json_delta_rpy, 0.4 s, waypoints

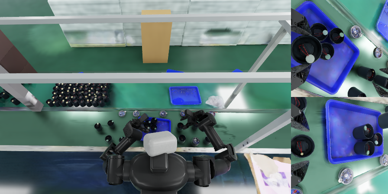R 469 -239 101, 10 55 -83, 99 -17 0, 67. L 418 70 140, 30 -48 -83, -85 -52 -1, 62. Camera -143 42 1420, 57 3 -82, 2 -100 -3

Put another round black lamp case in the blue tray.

{"right": {"position": {"x": -0.3, "y": -1.0, "z": -4.0}, "rotation": {"roll": 0.1, "pitch": 0.1, "yaw": -0.1}, "grip": 0.88}, "left": {"position": {"x": -0.4, "y": -0.3, "z": -8.2}, "rotation": {"roll": 0.0, "pitch": 0.4, "yaw": 0.0}, "grip": 0.23}}
